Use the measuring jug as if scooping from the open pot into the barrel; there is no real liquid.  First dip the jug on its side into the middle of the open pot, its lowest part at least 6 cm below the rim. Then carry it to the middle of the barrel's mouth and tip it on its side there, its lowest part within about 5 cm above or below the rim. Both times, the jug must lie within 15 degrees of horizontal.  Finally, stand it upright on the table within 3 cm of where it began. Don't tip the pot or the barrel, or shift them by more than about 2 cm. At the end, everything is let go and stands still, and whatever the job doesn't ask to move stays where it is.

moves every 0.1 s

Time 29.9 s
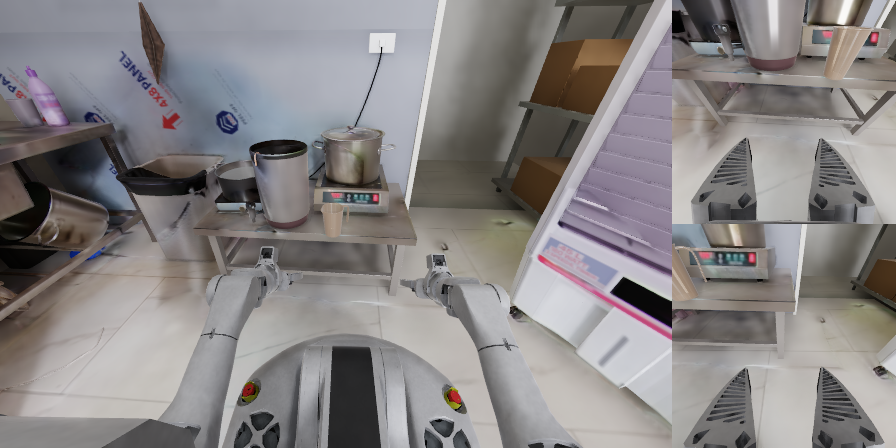C532 R573658410505565575600497496119e554598264 L453656415503564576600498497119e438598266 E500533

L503492490504501500500 E500499
L506484481509503500500
L511478468513504499500
L513474460515505499500
L515472453517506499500
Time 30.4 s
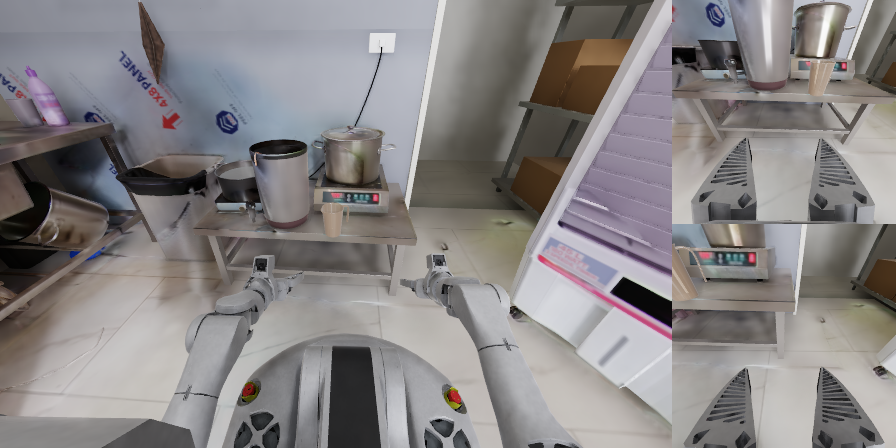C532 R573658410505565575600497496119e554598264 L457643403509546588600498491119e436599245 E500533

L515471451518506499500
L515474453516505499500
L514476457514505499500
L511479465512504500500
L508483471510503500500
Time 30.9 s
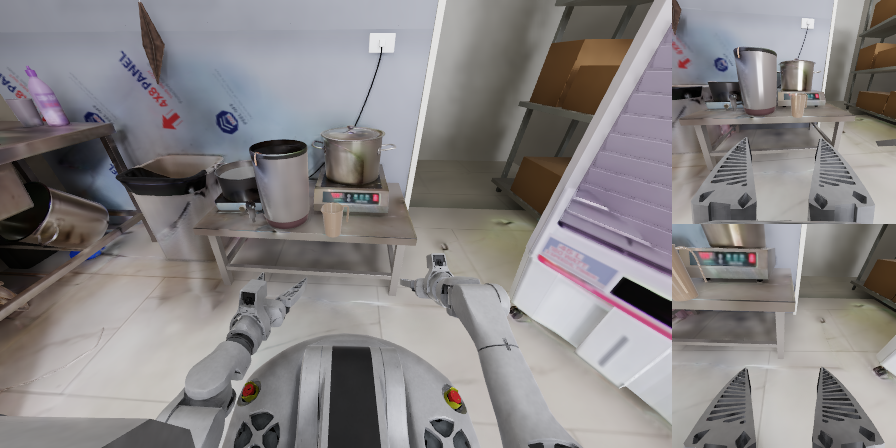C532 R573658410505565576600497496119e554598264 L463628384517520596598500482119e433594219 E500533

L505492484505502500500
L502500493
hold
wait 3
B502504494
B504509489
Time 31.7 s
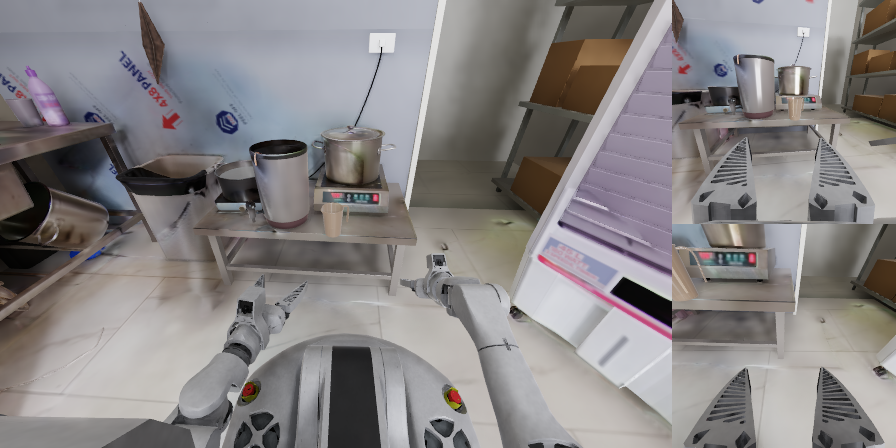C532 R573658410505565576600497496119e554598264 L464628381519518597598500481119e432592216 E500533

B507513484
B509517482
B510519481
B510519481
B511519482
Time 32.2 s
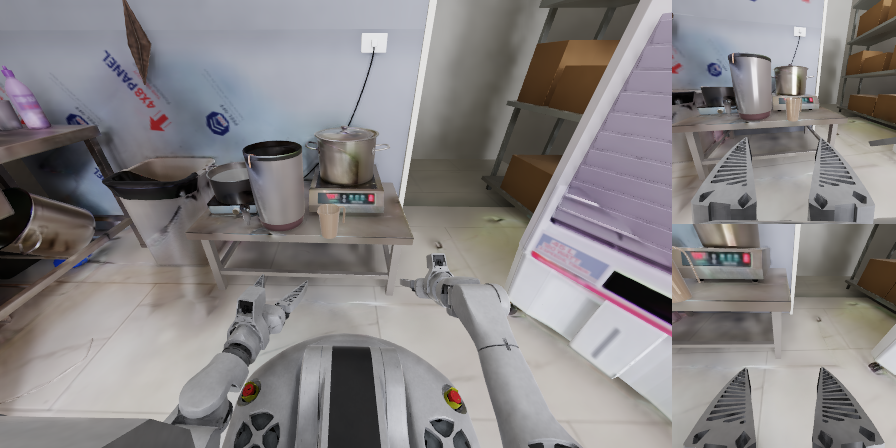C533 R573660405505565575600497495119e553600260 L464630377519518597598500480119e431595212 E500533

B511519482
B511520482
B511520481
B510520481
B510520481
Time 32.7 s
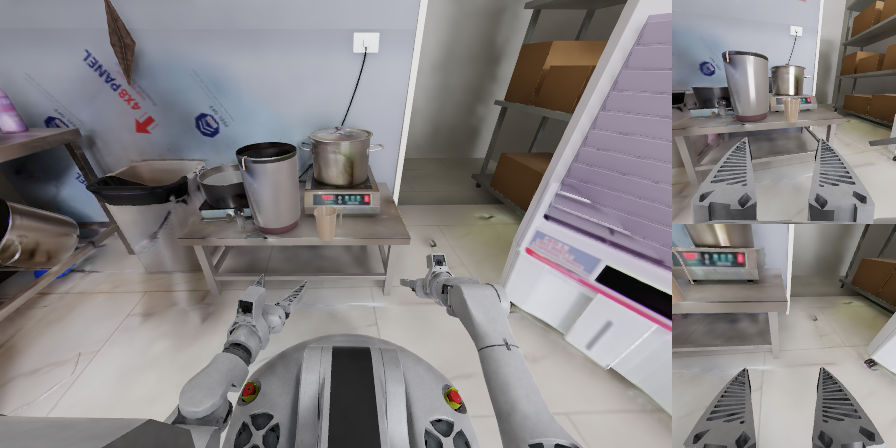C533 R571661408505565576600497496119e553601262 L462631379518518597598500481119e432596213 E500533

B510520481
B510520481
B511520481
B511520481
B511520482
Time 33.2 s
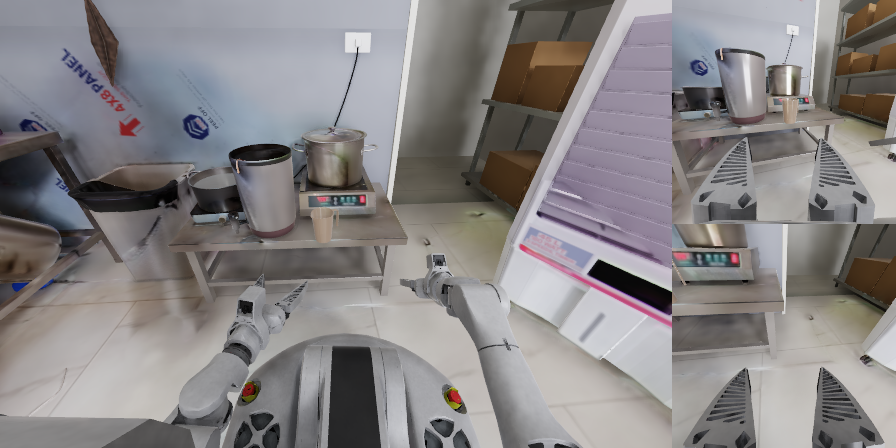C533 R575662406505565575600497495119e556602261 L466631378519518597598500481119e434596212 E500533

B511520482
B510520482
B510520482
B510520481
B510520481
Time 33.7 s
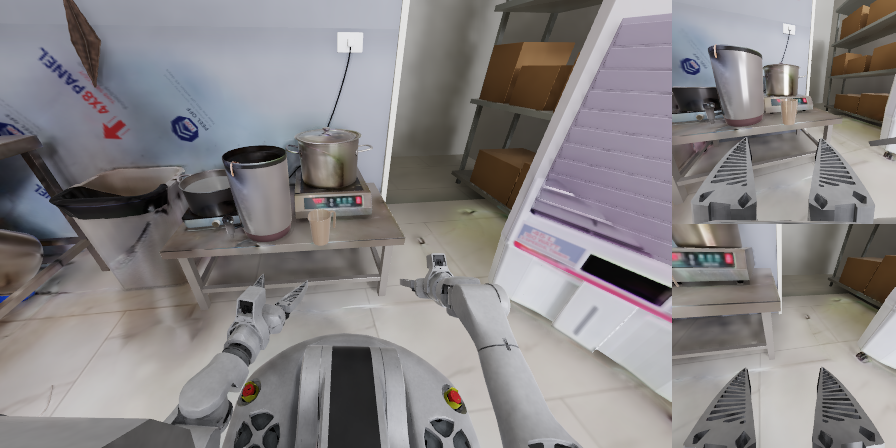C533 R574662409504565576600497497119e558602264 L466632379517518597599500483119e438596213 E500533

B510520481
B510519481
B511519481
B511519482
B511520482
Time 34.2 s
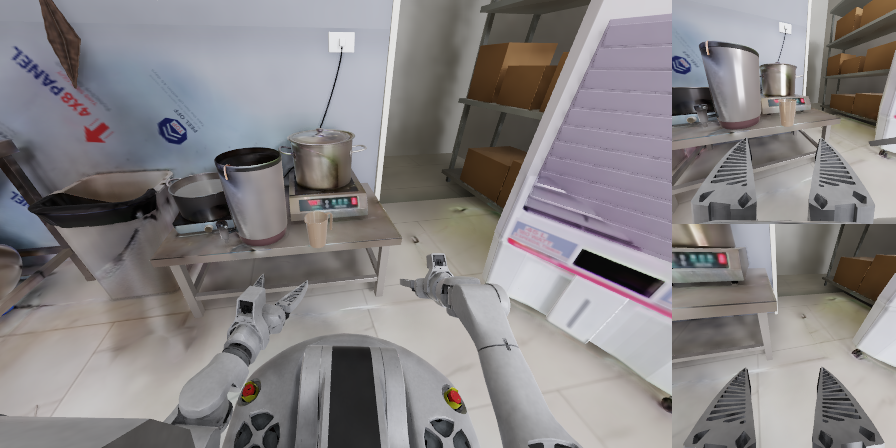C532 R575661410505565575600497496119e557601264 L467631382519518597598500481119e435596216 E500533

B510520481
B510520481
B510520481
B510520481
B510520482
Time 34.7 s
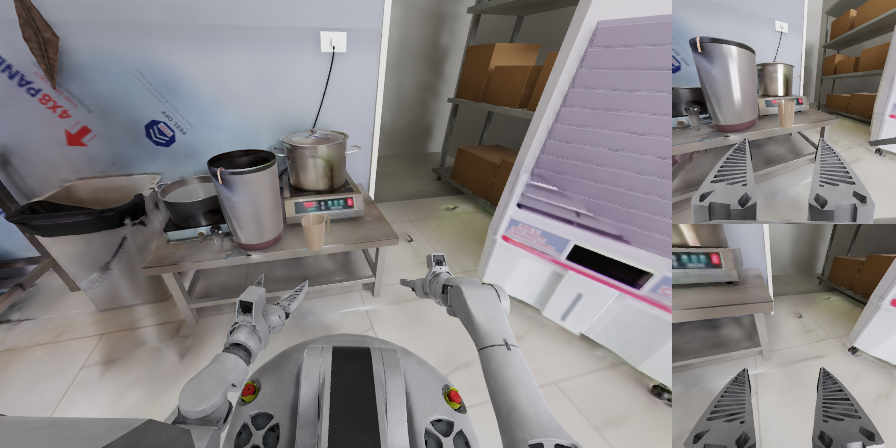C532 R573661409505565575600497495119e554602264 L464631381519518597598500481119e433596215 E500533

B510520482
B510520482
B510520481
B510520481
B510520481
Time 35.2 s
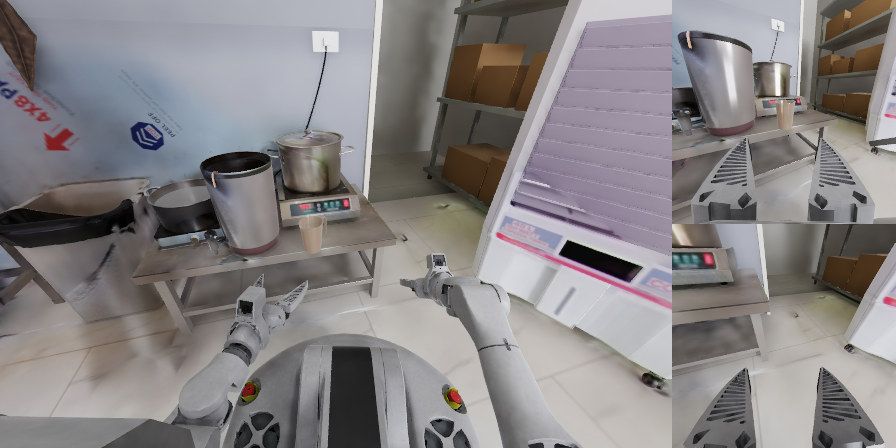C531 R573656404506565575600497494119e552596259 L463625377520518596598500480119e429590212 E500533

B510520481
B510520482
B510520482
B510520482
B510520481
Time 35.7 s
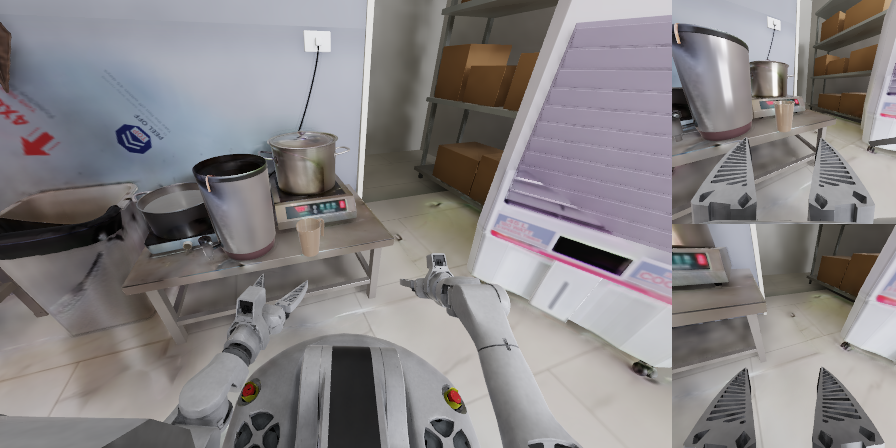C532 R572656405504565576600497496119e554597259 L463626376518518597598500482119e433591210 E500533

B510520481
B510520481
B510520481
B510520482
B510520481
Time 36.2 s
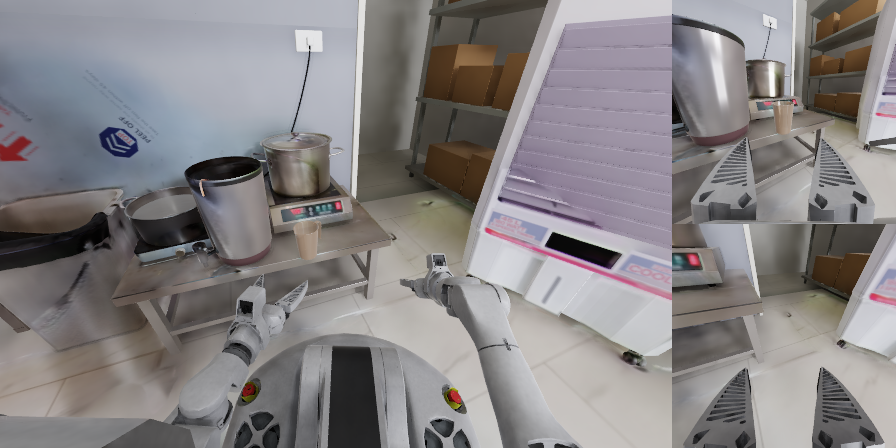C532 R572661410505565575600497495119e553601265 L463630382519518597598500481119e431595216 E500533

B510520481
B510520481
B510520481
B510520482
B510520482
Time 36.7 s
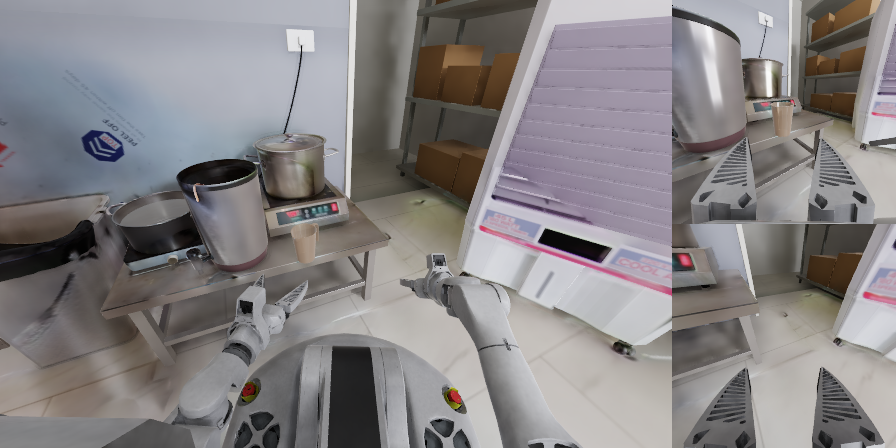C532 R571658408505565575600497495119e552598262 L462628380519518597598500481119e430593214 E500533

B510521482
B510521481
B510521481
B510520481
B510520481
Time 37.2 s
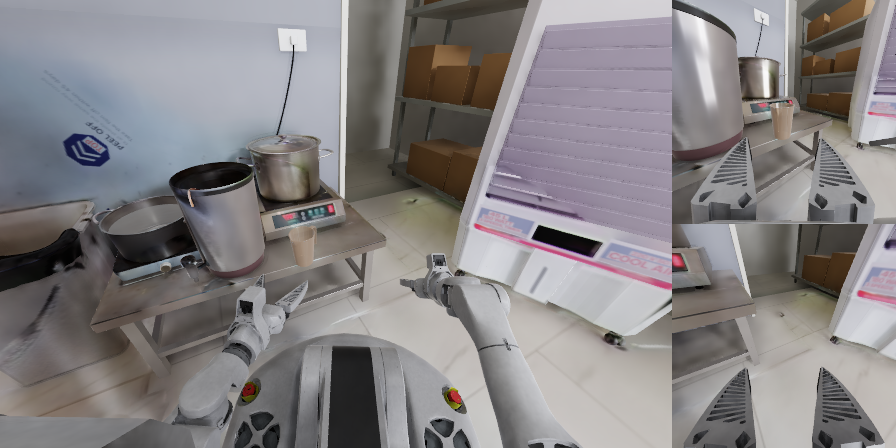C532 R574659410506565575600497495119e554599264 L464628382520518596598500480119e432593217 E500533

B509520481
B509520482
B509520482
B510520482
B510520481
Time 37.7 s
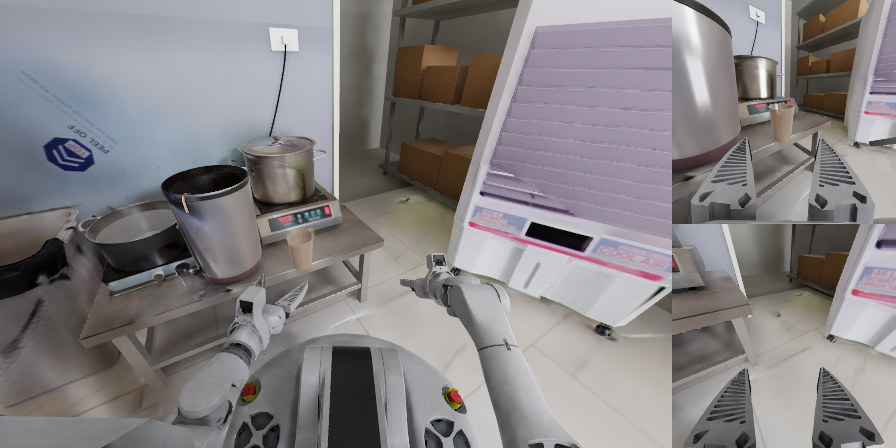C532 R573657407505565575600497495119e554597262 L464627379519518597598500481119e432592213 E500533

B510520481
B510520481
B509520481
B509520482
B509520482
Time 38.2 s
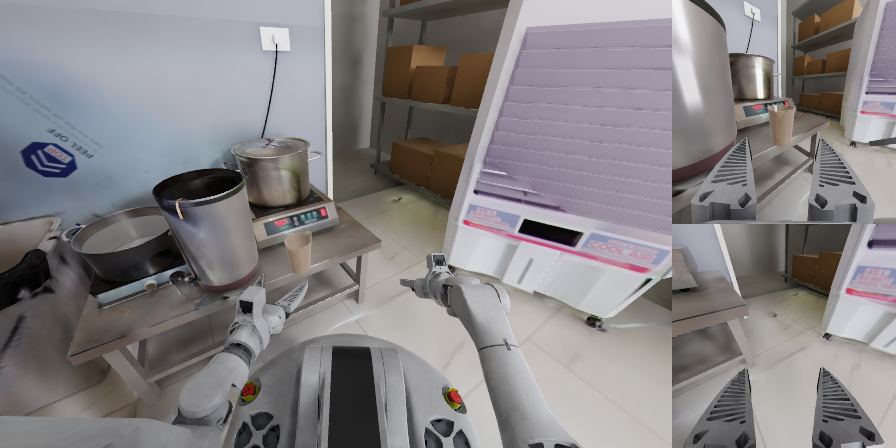C533 R572661408505565575600497495119e553601262 L463631380519518597598500481119e431596214 E500533

B509520482
B510520481
B510520481
B510520481
B509521481
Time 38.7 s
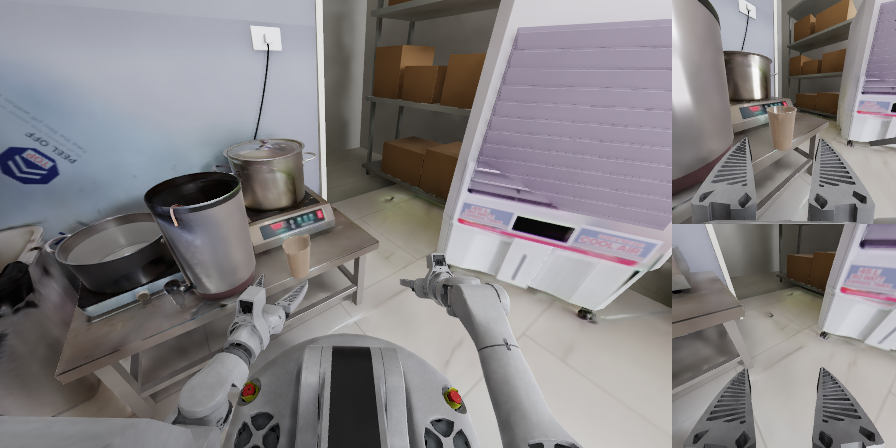C532 R577663409505565575600497496119e558603263 L468632380519518597598500481119e437597214 E500533

B509521481
B507516487
B505512492
B503507497
hold
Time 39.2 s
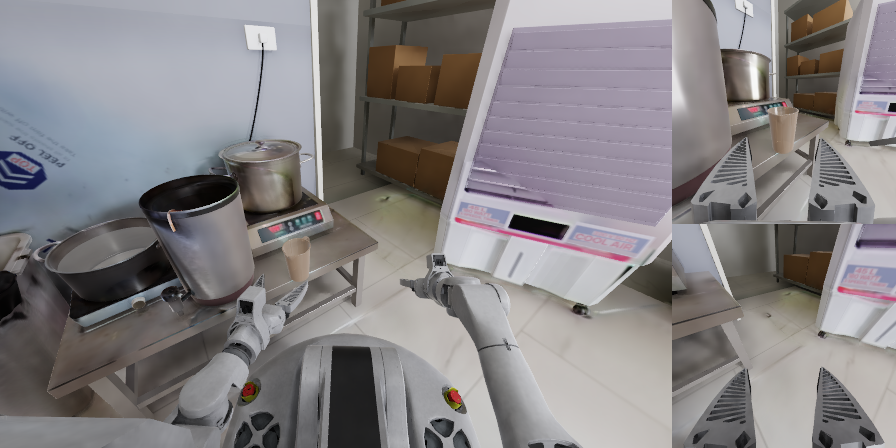C532 R572661408505565575600497495119e553601262 L463631379519518597598500481119e431596214 E500533

hold
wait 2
L502503512
L503505524
L504507538
L505508546
